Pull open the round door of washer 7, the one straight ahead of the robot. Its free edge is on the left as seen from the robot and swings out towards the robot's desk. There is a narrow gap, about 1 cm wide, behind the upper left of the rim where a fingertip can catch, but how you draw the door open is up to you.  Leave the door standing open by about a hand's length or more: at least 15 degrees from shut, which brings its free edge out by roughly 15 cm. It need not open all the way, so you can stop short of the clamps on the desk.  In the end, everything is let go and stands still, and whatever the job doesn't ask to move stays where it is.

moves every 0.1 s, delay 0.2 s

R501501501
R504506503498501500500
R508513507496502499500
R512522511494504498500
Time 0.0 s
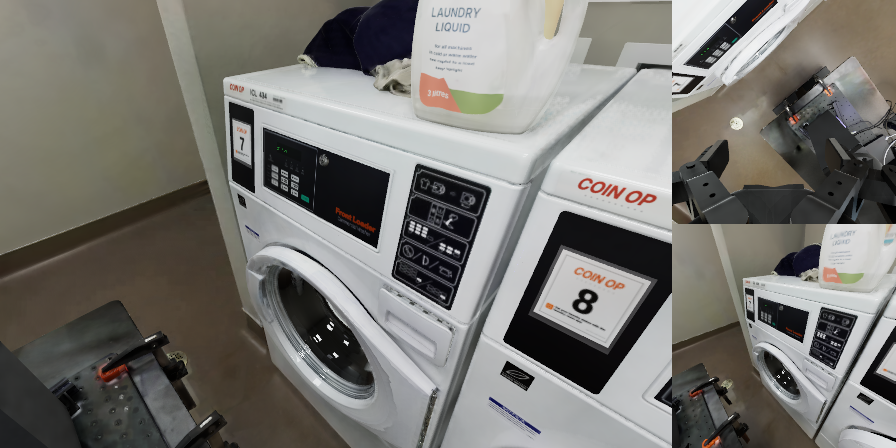C535 R448465348497600501509501400085

R516532517492506497500
R519543523490508495500
R520554530488509493500
R519564536486511491500
R516573542486512488500
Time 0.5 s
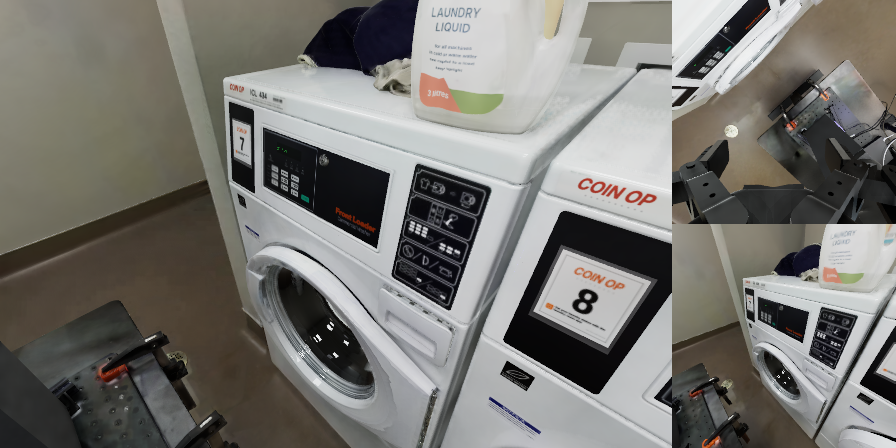C535 R453473353500600493503493400085

R511581547486512485500
R504588550486513482500
R496594552488513479500
R486597553489513476500
R477600551492513473500
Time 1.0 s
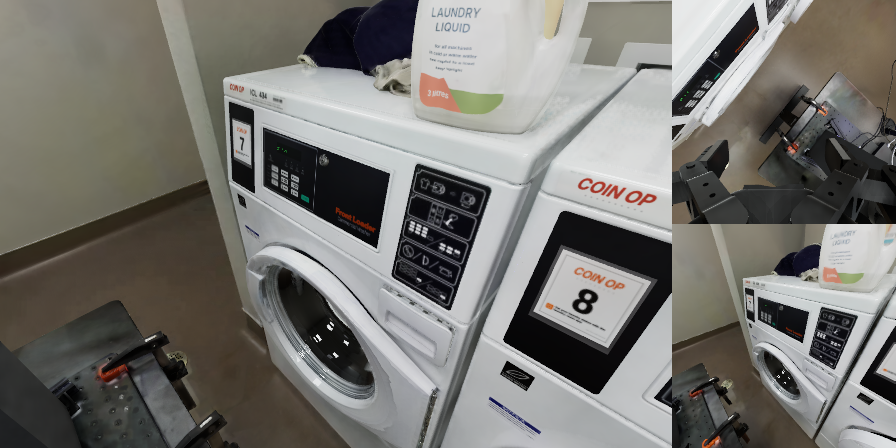C535 R458496367513597478489480403085

R467600548495512470500
R458598542498511468500
R451595536502510467500
R445590528505509467500
R442584520509507467500
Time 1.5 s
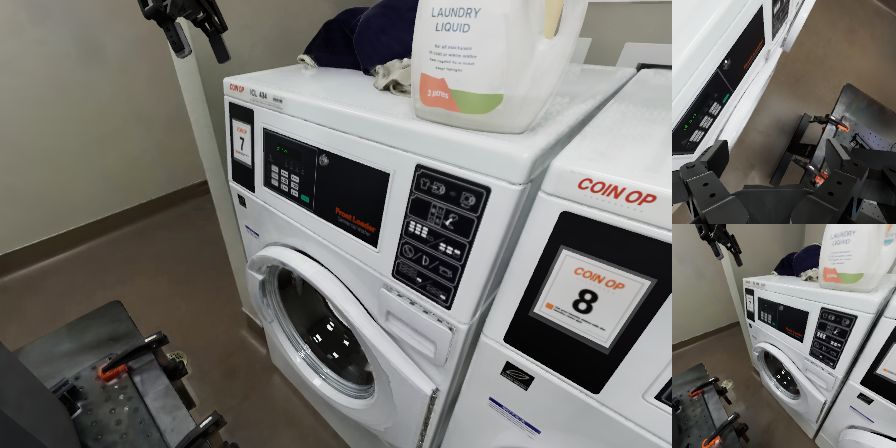C535 R450525382537587469470480407085

R440577512512506468500
R440569504514504470500
R442561498515503472500
R446553492516502475500
R451545489516501478500
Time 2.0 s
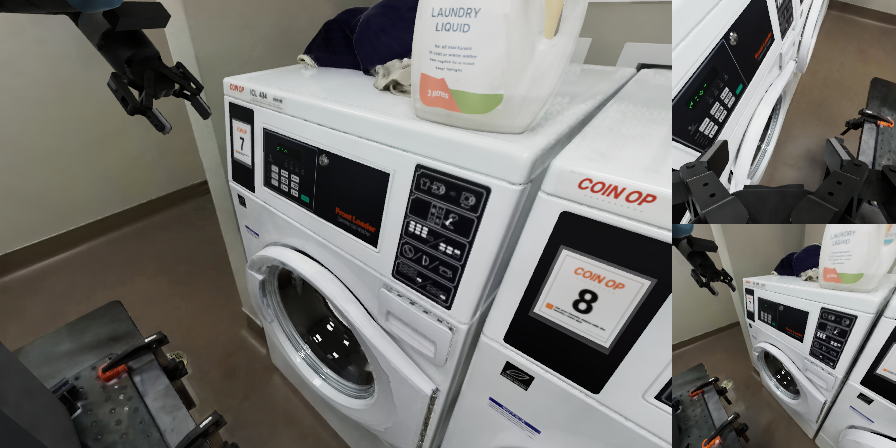C535 R433548388563574475460502408085

R457537486516500481500
R464530486514499484500
R471522487512499487500
R479516489508499491500
R487510491505499494500
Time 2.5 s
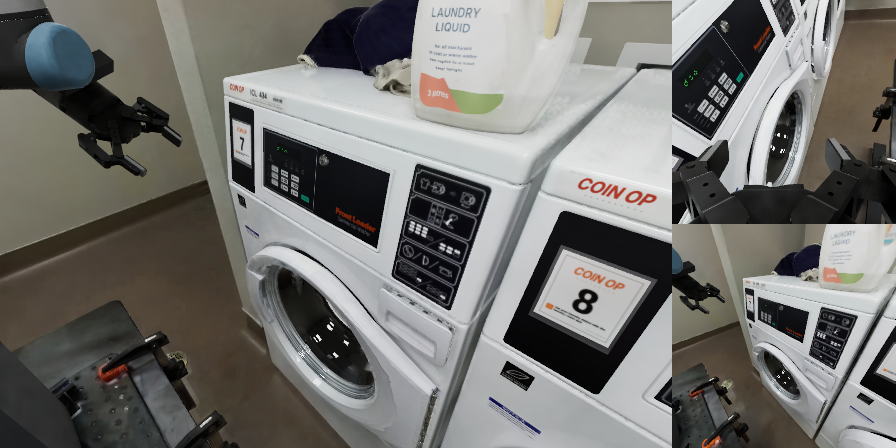C535 R420560385577562486462526411085

R492506493502500497500
R496503495
R498502496
R499502497
R499502497
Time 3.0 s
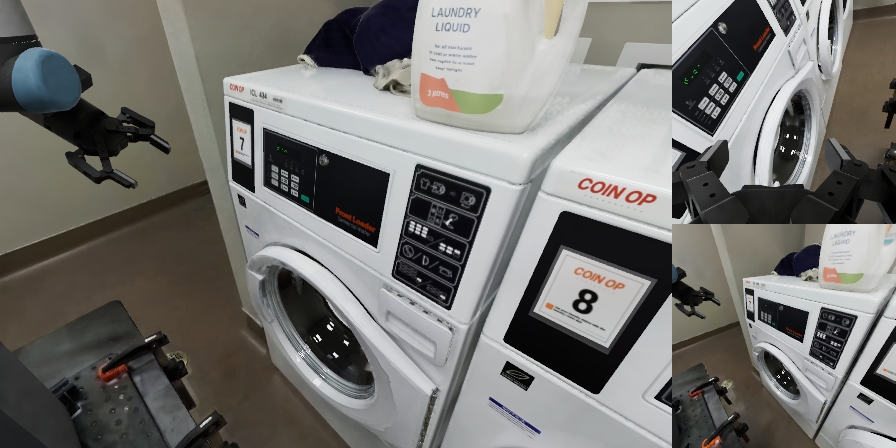C535 R417562384580559489464531412085

R500501497
R500501497
hold
hold
hold
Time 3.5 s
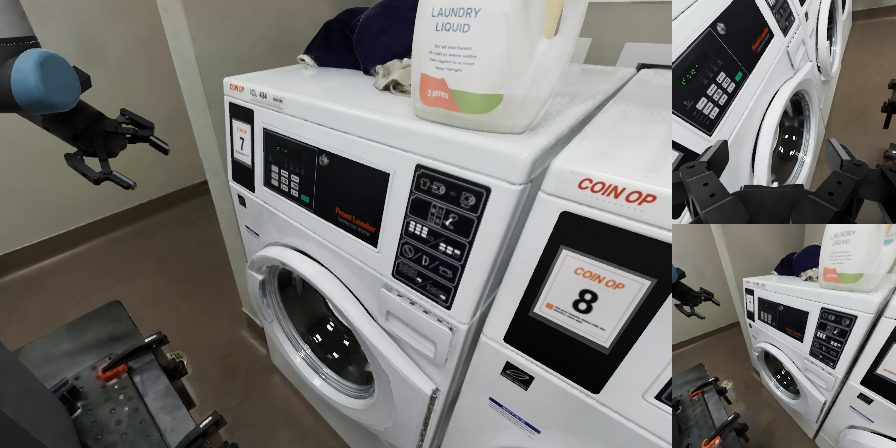C535 R417563383580559488464531412085

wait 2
R501503505
R503512515501499500500
R505528530
R509547547501499499500
R513567561
R517587570500499498500
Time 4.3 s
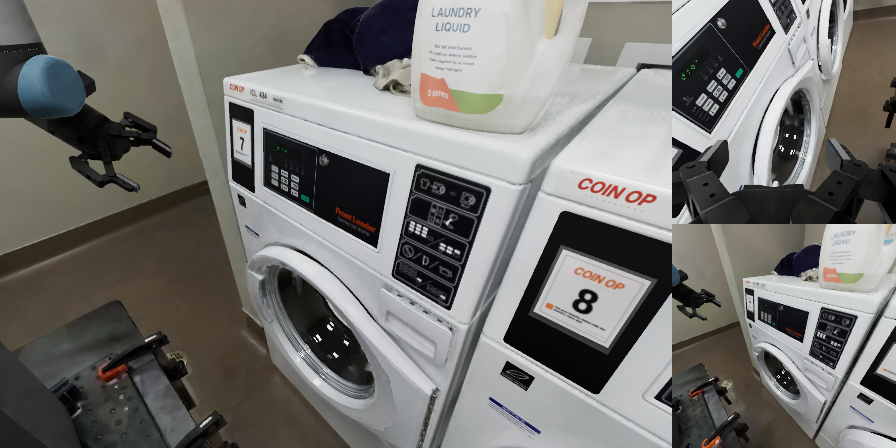C535 R417567387580559489465531412085

R520605573500498498500
R516586556
R517596551
R518605545501499498500
R519617540501499498500
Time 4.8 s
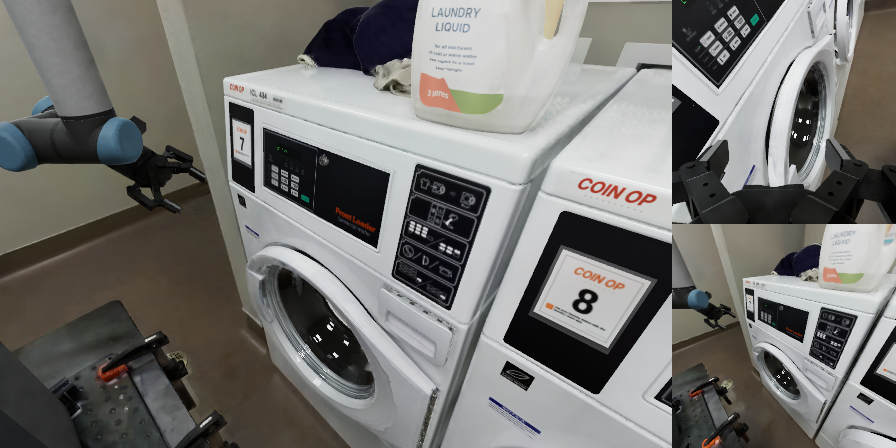C535 R422593406581558490467531411085

R515595529
R515597521500499498500
R514594513
R513592508500499498500
R512583504
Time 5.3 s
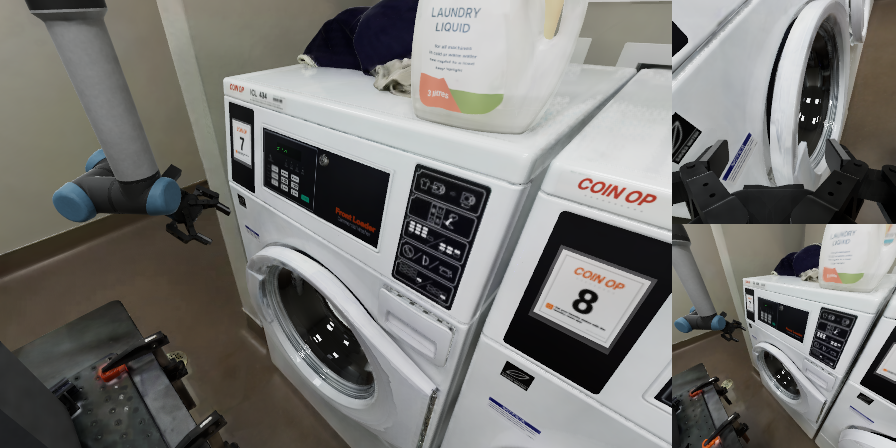C535 R426623416582556491468532411085

R509564501
R506543500
R504525499
R503513500
R502506500
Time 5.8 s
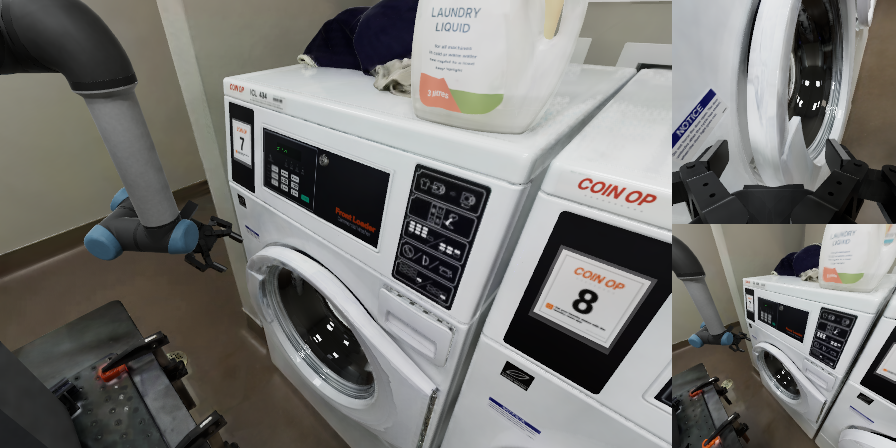C535 R429643417583555492469533411085

R501502501
hold
hold
hold
hold
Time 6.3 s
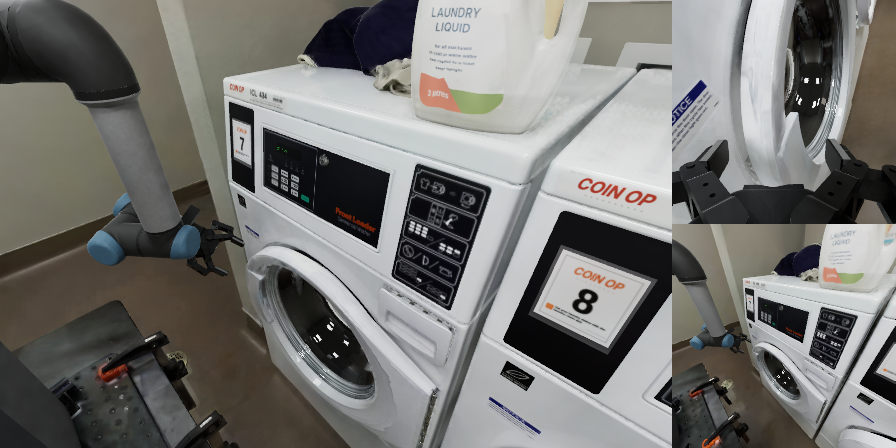C535 R429645417583555492469533411085

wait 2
R506503500500499499500
R511506499501498499500
R516509499501498498500
R518510499502497498500
R519511499502497498500
R520511500502497498500
R518509500502497498500
R517509500502497498500
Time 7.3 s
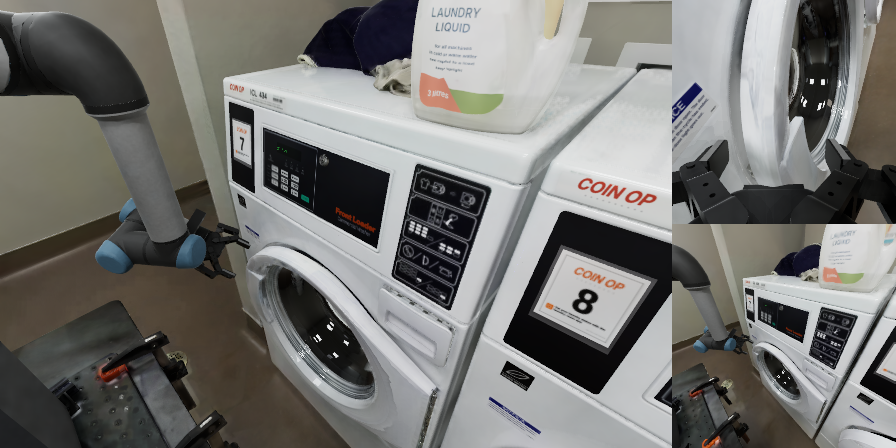C535 R434648417584554495472535411085

R515508499
R513508497
R511507496
R509507495
R508507494
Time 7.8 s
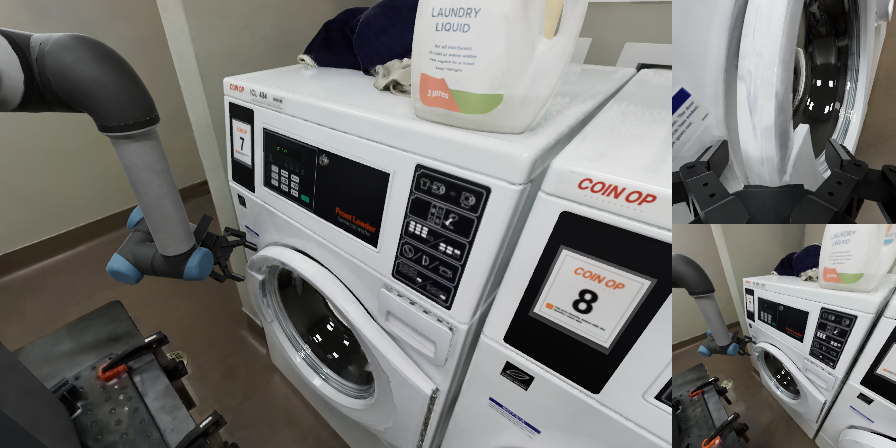C535 R439650417585552498475537411085

R506507494
R505507494
R502506493
R500505492499500502500
R495504488499501503500
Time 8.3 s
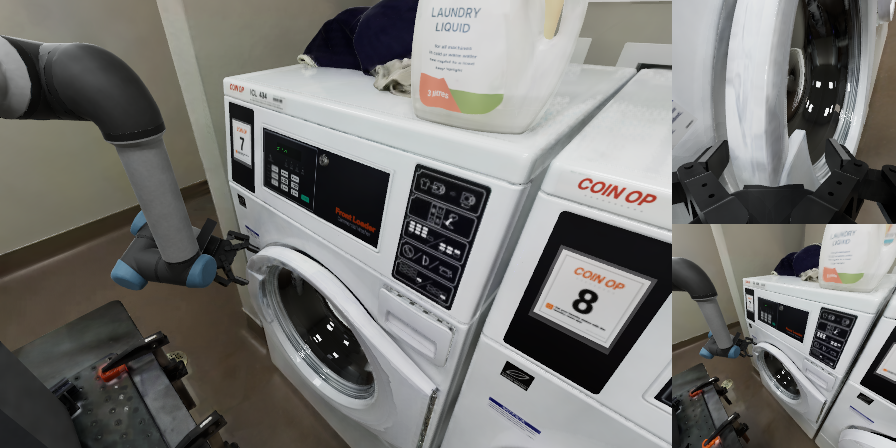C535 R441652415585552498475537410085

R491504485498501504500
R491502487498501504500
R488501487498501505500
R486499487499501506500
R484498487499501507500
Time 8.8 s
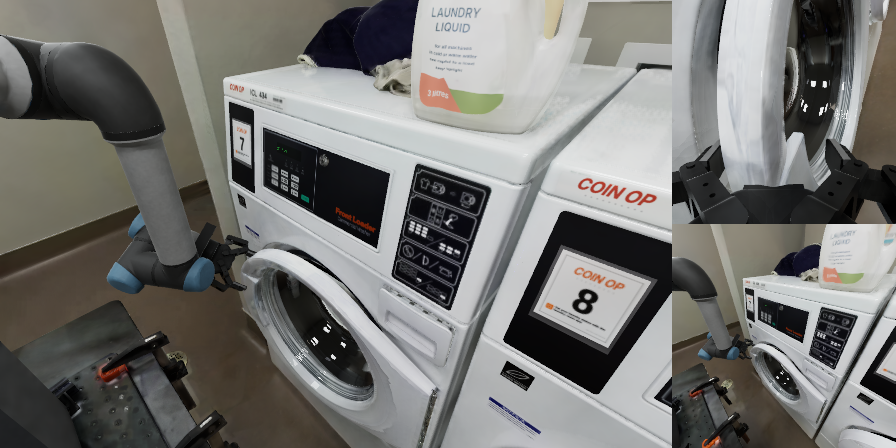C535 R440653411584555496473535410085

R484498487500501507500
R484498487499501507500
R483497486499501508500
R483497486499501508500
R482497485499501508500
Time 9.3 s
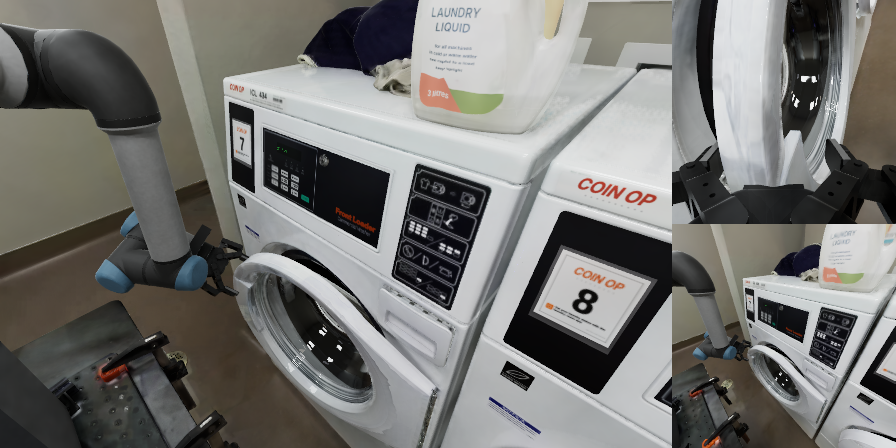C535 R435653406580560494470532410085

R482497485499501508500
R482497484499501508500
R482497484499501509500
R482496484499501509500
R482496483499501509500
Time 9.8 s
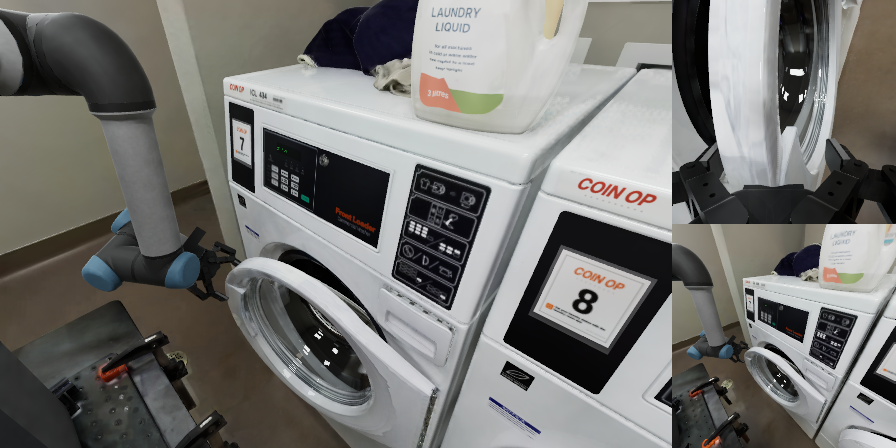C535 R430653401575566492466528410085

R483496483498501509500
R485496485499501508500
R485496485498501508500
R485496485498501508500
R485496484498501508500
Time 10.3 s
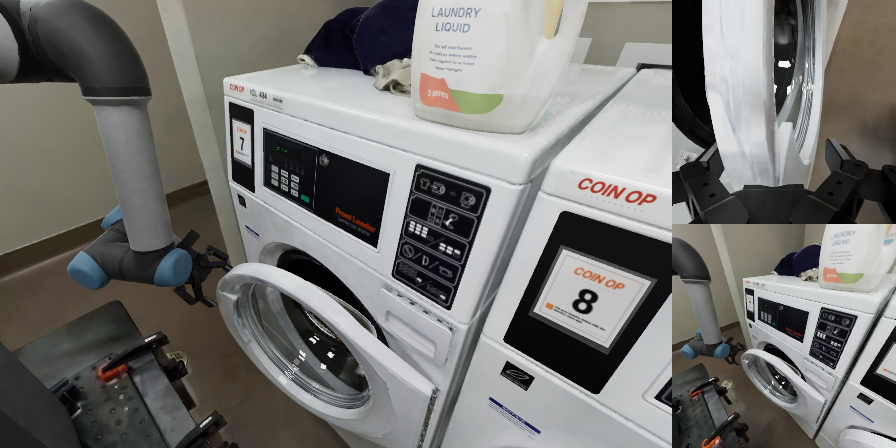C535 R426653395568572490463523410085

R485496483498501509500
R485495483498501509500
R487496485498500508500
R488495485498500508500
R488495486498500507500
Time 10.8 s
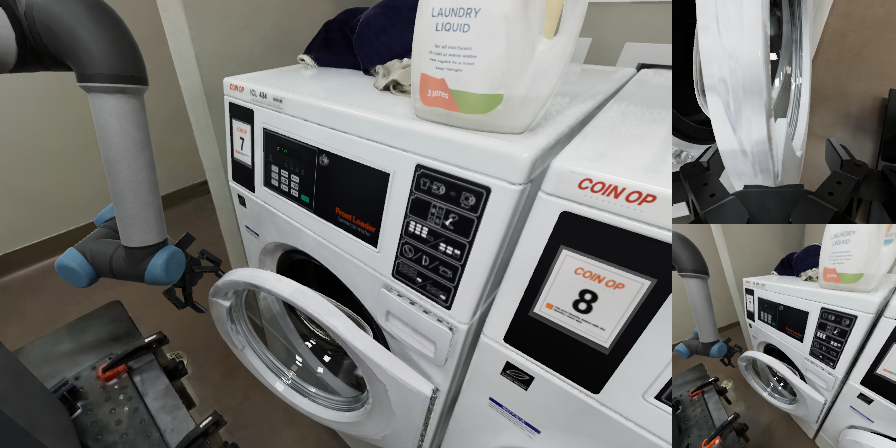C535 R421652389562578487460517410085

R488495486497500507500
R489495486497500507500
R489496487497500507500
R490496488498500507500
R492496491498500505500
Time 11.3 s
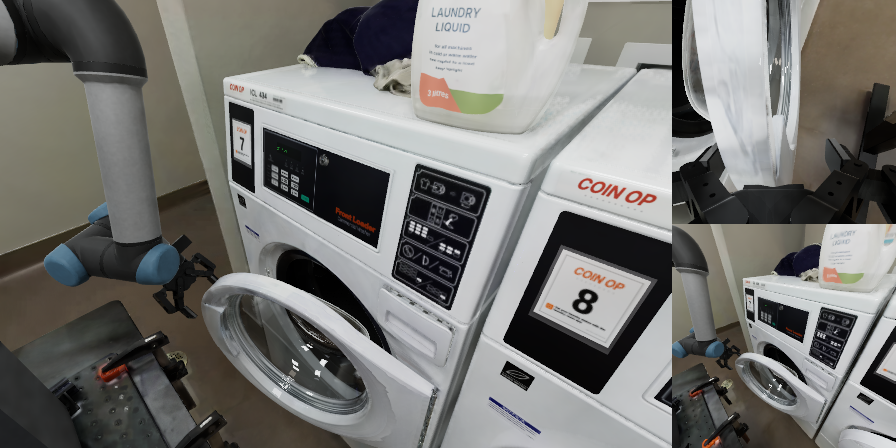C535 R418652384556581485459511409085

R493496491499500505500
R494496492499500504500
R495497493499500504500
R495497494499500504500
R495497494499500504500
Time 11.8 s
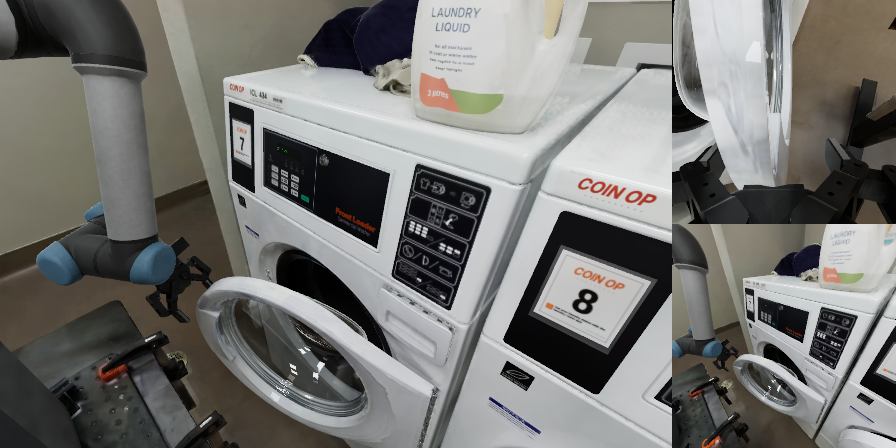C535 R416651381552584483459507409085

R495497495499500504500
R496497495499500503500
R496497496499500503500
R497497497
R497497497499499502500
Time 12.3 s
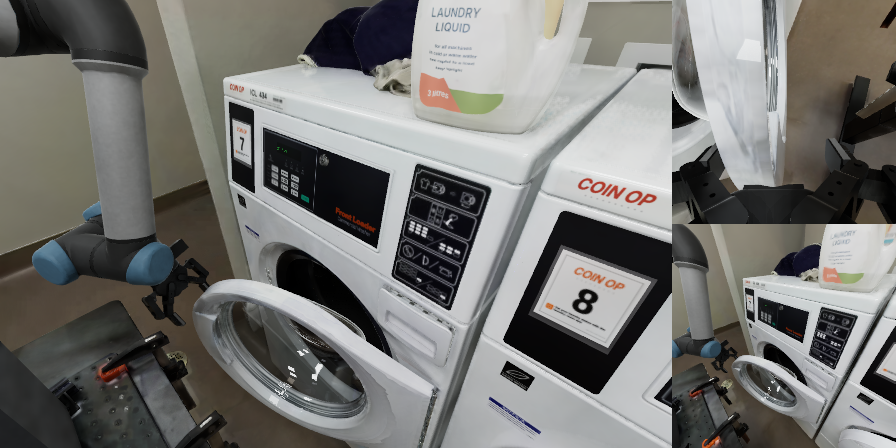C535 R414651378549585482458504409085

R497497498
R498497499
R498497499500500502500
R498497500
R498497499500500502500
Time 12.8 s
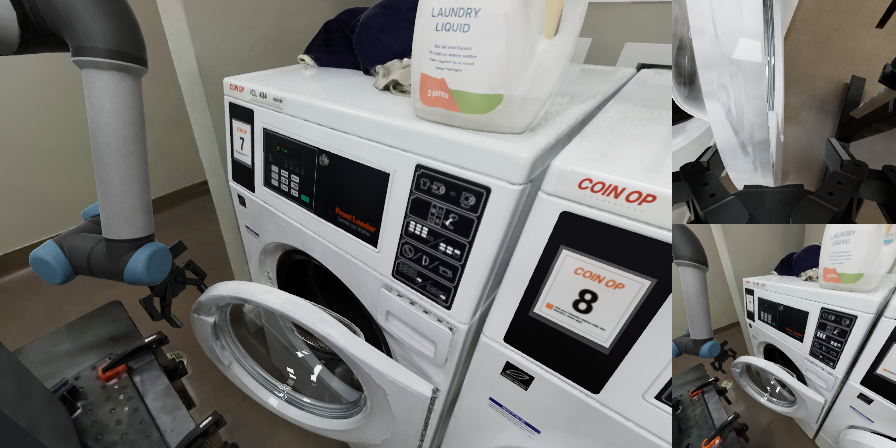C535 R413651377548586481459503409085

R498497499
R498497499499500502500
R498497499
R498497499
R498497499499500502500
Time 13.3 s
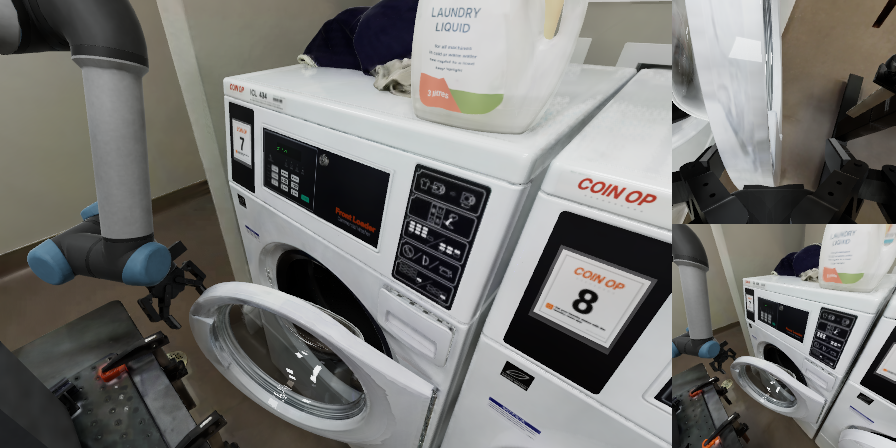C535 R413651376546587480459501409085

R498497499
R498497499
R498497500
R499497501
R499498501
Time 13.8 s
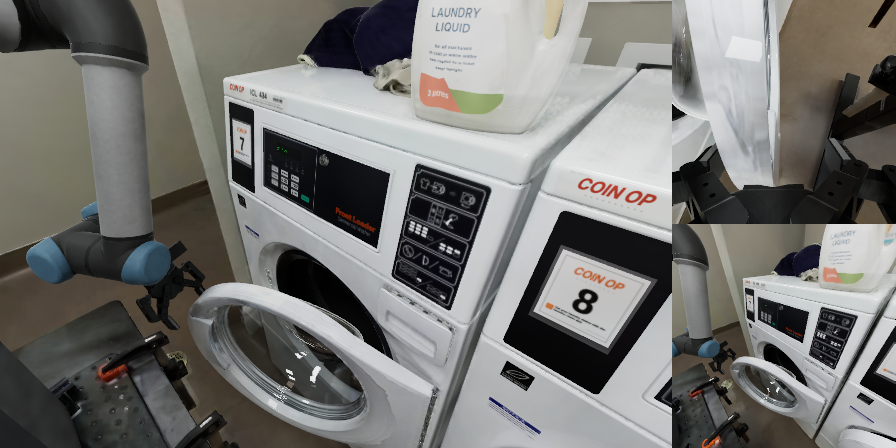C535 R412651375545587479458500409085

R499498502
R499498502
R500498502
R500498501
hold
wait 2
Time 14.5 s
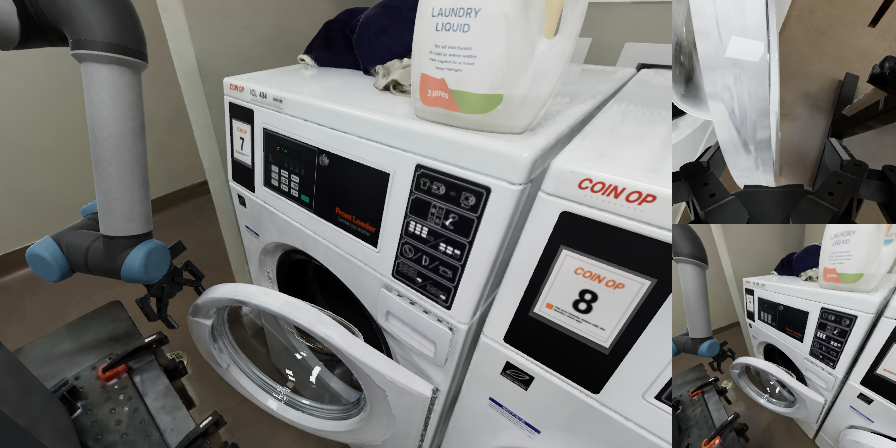C535 R412650375544587479459500409085

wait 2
R495489507
R484462518
R471435526
R467428526
R472441519
R481461511
R489478505
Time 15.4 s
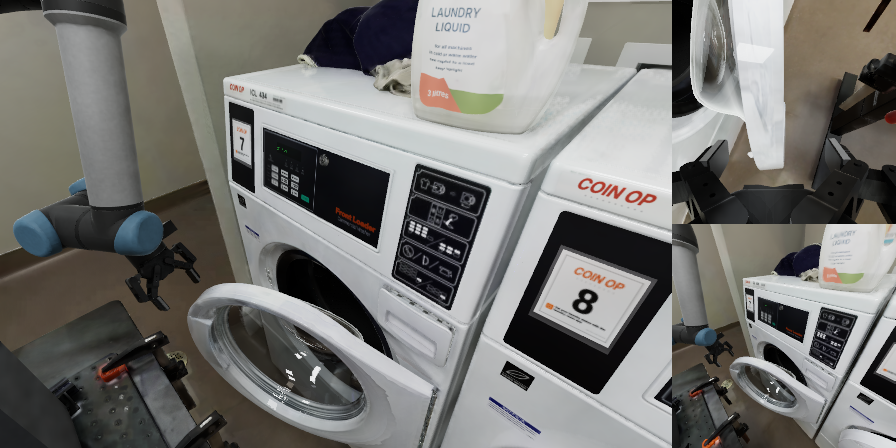C535 R406636381545587480459500409085

R494490502
R497495501
R498498500
hold
hold
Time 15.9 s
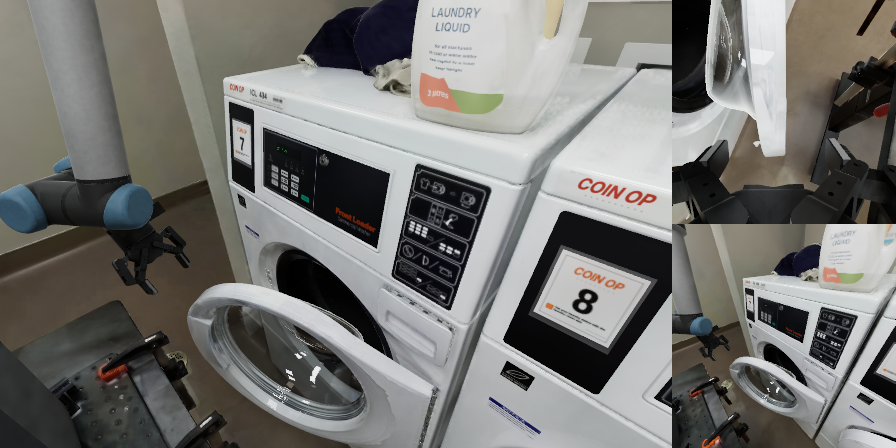C535 R404630383545587480459500409085

hold
hold
hold
hold
hold
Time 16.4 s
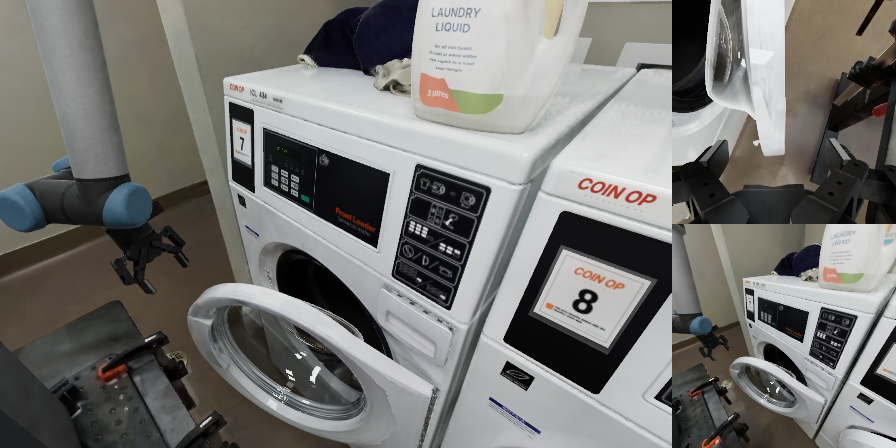C535 R404630383545587479458500409085

hold
hold
hold
hold
hold
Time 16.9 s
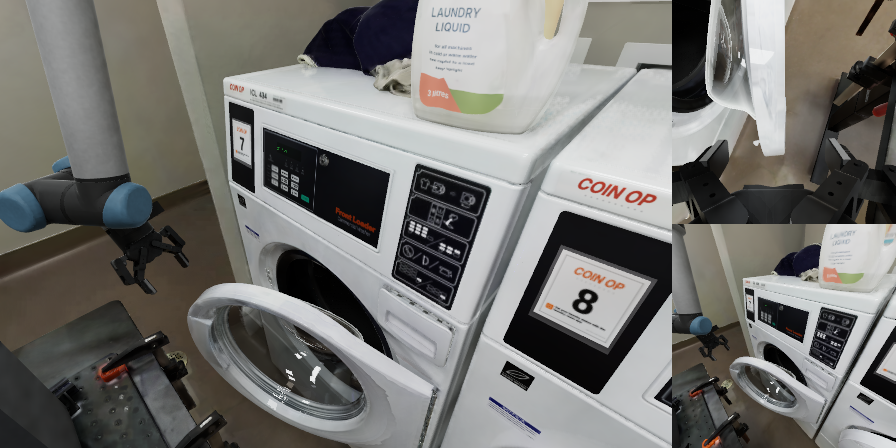C535 R404630383545587480458500409085

hold
hold
hold
hold
hold
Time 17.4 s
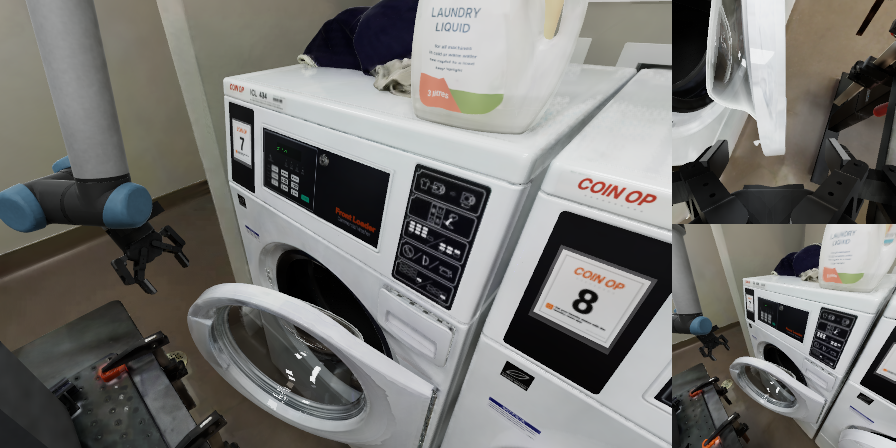C535 R404630383545587480459500409085

done
